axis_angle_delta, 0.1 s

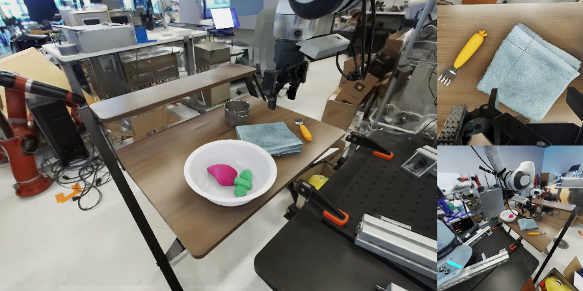R 527 -22 135, -1 0 -100, 0 100 0, 87. Camera 218 460 397, 63 -51 -59, -65 -76 -3

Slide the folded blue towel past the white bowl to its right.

position: 0.2 0.0 -0.2; rotation: -0.06 0.03 -1.00 0.1
